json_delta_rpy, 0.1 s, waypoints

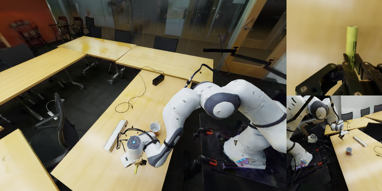R 613 217 68, 0 1 -100, -100 -3 0, 15. Camera 494 433 978, 21 -68 -70, -96 -28 -1

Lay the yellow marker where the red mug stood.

{"arm": {"position": {"x": 13.5, "y": 48.0, "z": -15.0}, "rotation": {"roll": -0.5, "pitch": 0.2, "yaw": -7.1}, "grip": 0.01}}
